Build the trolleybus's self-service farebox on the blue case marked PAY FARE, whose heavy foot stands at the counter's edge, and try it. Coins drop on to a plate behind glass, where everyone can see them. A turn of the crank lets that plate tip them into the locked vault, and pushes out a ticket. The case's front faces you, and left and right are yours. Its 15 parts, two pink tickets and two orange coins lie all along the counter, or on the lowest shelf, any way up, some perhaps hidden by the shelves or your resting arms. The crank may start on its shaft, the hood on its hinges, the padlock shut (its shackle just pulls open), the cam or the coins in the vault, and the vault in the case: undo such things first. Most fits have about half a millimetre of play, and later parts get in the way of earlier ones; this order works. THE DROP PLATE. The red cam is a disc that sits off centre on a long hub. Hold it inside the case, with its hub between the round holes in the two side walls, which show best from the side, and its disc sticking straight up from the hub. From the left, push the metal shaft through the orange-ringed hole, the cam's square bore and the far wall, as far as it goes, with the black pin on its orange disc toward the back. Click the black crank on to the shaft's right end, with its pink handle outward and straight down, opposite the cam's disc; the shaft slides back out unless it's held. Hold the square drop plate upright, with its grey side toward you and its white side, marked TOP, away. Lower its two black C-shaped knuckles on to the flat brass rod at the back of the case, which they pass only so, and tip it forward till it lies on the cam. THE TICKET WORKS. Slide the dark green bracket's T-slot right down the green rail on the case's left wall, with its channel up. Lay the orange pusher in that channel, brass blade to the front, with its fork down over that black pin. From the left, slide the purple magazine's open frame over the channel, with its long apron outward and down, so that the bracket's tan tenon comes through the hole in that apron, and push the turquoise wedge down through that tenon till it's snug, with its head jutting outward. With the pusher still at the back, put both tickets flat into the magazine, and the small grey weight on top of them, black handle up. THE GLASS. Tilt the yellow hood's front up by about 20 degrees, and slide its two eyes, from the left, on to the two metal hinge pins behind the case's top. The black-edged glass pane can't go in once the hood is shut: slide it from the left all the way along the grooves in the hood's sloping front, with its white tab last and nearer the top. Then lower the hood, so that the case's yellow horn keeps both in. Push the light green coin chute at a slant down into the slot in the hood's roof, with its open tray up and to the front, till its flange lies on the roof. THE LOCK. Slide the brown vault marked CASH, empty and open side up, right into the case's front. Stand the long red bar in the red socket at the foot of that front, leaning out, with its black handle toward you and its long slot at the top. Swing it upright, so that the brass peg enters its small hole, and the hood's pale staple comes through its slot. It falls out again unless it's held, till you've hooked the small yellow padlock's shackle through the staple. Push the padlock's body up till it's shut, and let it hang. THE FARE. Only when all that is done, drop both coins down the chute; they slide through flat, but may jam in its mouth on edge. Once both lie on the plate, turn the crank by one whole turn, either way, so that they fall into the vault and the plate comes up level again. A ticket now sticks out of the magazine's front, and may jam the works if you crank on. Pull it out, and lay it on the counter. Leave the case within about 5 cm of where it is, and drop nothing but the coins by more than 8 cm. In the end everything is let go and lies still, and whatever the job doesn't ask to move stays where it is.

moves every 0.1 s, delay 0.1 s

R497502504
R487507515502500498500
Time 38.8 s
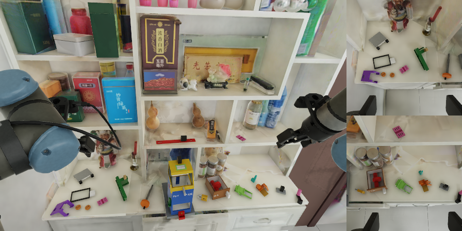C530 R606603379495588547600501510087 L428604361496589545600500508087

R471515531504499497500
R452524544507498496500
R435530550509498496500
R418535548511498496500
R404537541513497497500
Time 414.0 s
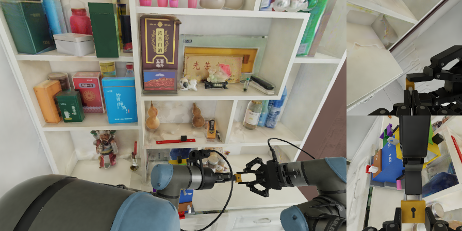C530 R569642377430558542494438578032 L564639374587535534549430448005

L497499498
L497499498
L497499499
L498499499
L498499499
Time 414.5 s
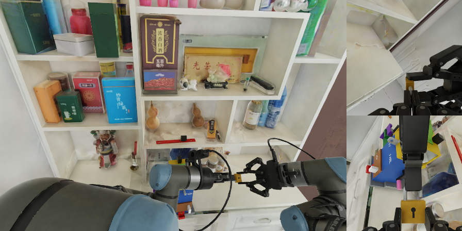C530 R569642377430558542494438578032 L563639374587535534549430448005

L498499499
L497499499
L497499499
L497499498
L497499499
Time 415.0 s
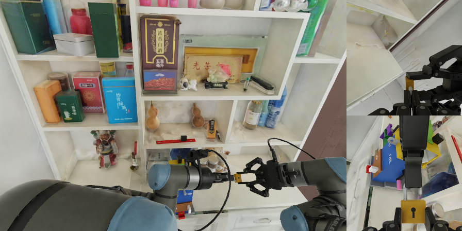C530 R569642377430558542494438578032 L562639374587535534548429448005

L497499499
L498499499
hold
hold
hold
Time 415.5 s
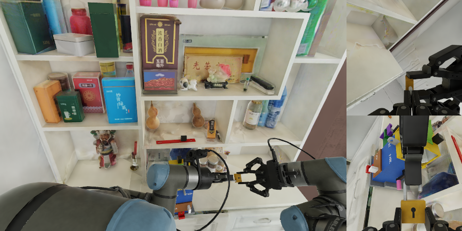C530 R569642377430558542494438578032 L562638373587535534549429448005

L499500500500500500540
L500500500500500500540
L500500500500500500540
L500500499500500500529
L500500500500500500516
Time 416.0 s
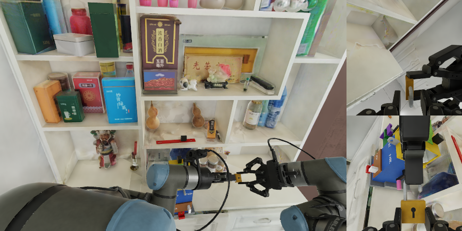C530 R569642377430558542494438578032 L561638373587535534549430448035

L500500500500500500505
hold
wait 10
L494495501501497503500
L478483502504490511500
L461473498507484519500
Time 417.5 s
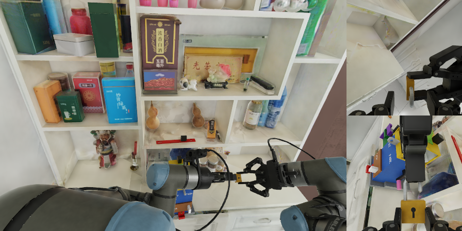C530 R569642377430558542494438578032 L560637374585537536552431449045

L460475494507485518500
L477488494503492510500
L493498498501497503500
hold
hold
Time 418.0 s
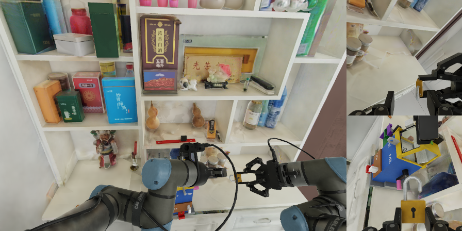C530 R569642377430558542494438578032 L549630372571549551570445455045

hold
L499500505499499501500
L495496521500494505500
L490489539501489511500
L487483549503485514500
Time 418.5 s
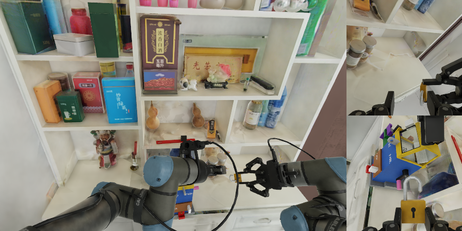C530 R569642377430558542494438578032 L548629377567551554574448458045

L486482545503486513500
L489486531502489509500
L494492515501495505500
L499497504
hold
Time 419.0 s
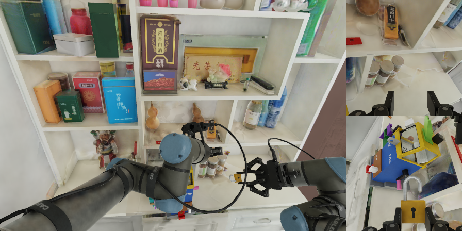C530 R569642377430558542494438578032 L543624391548559565587461470045

hold
hold
L499501504500499501500
L494504513501496503500
L487508527501491507500
L480511539502487510500
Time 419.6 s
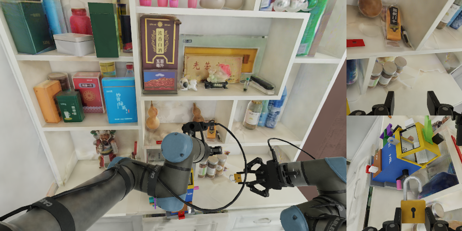C530 R569642377430558542494438578032 L541625394545560566589464472045

L474513547502484513500
L470514550503482515500
L469512549504481516500
L470511545505481516500
L472508539505482515500
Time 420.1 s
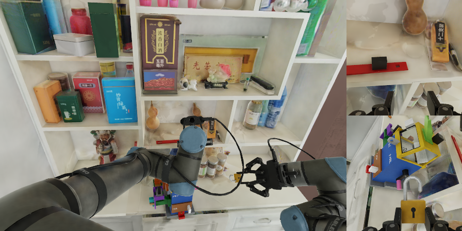C530 R569642377430558542494438578032 L529630415512563577599485496045

L476506532504485513500
L482503523503488510500
L489503514502493506500
L495501506501496503500
L499501502
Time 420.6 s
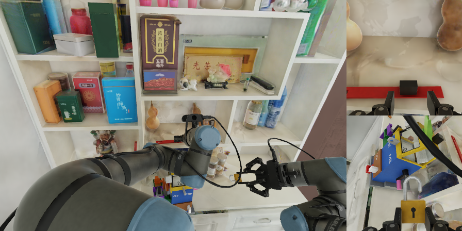C530 R569642377430558542494438578032 L520632426487559580599501515045

L500499500
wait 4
L499502503
L499504506
L499506508
L499506507500501499500
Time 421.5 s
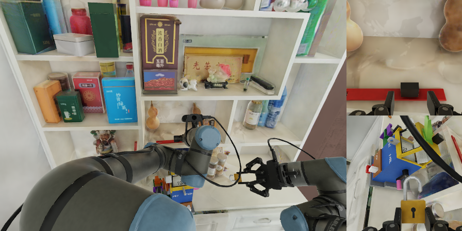C530 R569642377430558542494438578032 L519633428486559580599502516045

L499506506
L498505506
L499506505
L499504505
L500504504
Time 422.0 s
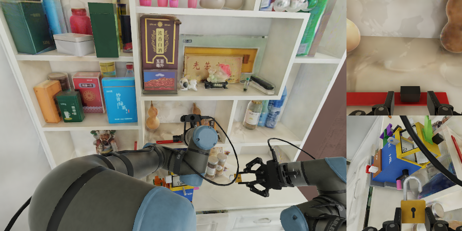C530 R569642377430558542494438578032 L519635430487559580599501516045

L499503504
L499503503
L499503503
L500504503
L500504503
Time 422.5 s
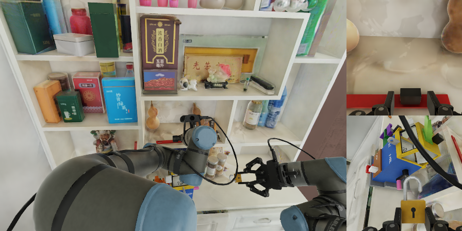C530 R569642377430558542494438578032 L519636431487559580599501516045

L500503503
L499502503
L499502503
L499503503
L500503503
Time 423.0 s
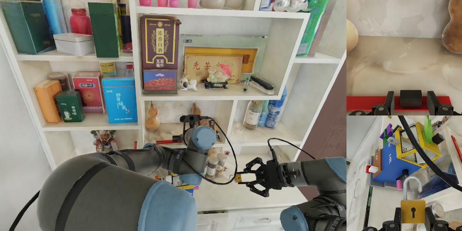C530 R569642377430558542494438578032 L518637433487559580599501516045

L500503503
L500502503
L499503502
L500503503
L500503502
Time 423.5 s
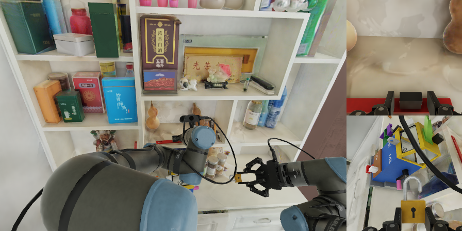C530 R569642377430558542494438578032 L518637434487559580599501516045

L500503501
hold
hold
hold
L500501500500500500460
L500501500500500500460
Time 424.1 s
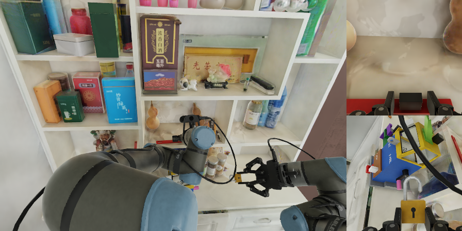C530 R569642377430558542494438578032 L518638434487559580599501516045

L500501500500500500460
L500501500500500500471
L500501500500500500471
L500501500500500500471
hold
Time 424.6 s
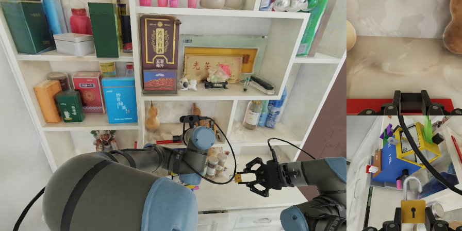C530 R569642377430558542494438578032 L518638434487558580599501516029

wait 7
L500497495499501499490
L501487480496504497490
L503473457493508495490
L505460433491511492490
L505458414490513490490
L505463401489514488490
